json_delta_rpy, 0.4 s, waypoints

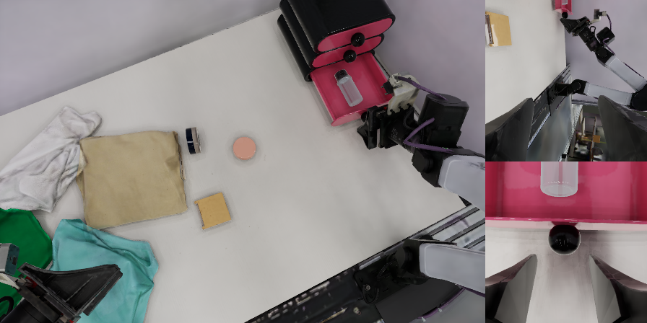R 308 -421 40, 78 -6 -62, -9 -100 -2, 55. L 236 193 213, 46 -85 -25, -2 -29 96, 63. Camera 145 7 751, 29 -14 -95, -44 -90 0

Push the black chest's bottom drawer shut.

{"right": {"position": {"x": 3.2, "y": -1.9, "z": 5.9}, "rotation": {"roll": -0.4, "pitch": -1.0, "yaw": -0.1}, "grip": 0.67}, "left": {"position": {"x": -0.2, "y": -0.2, "z": -0.1}, "rotation": {"roll": 0.0, "pitch": 0.0, "yaw": -0.1}}}
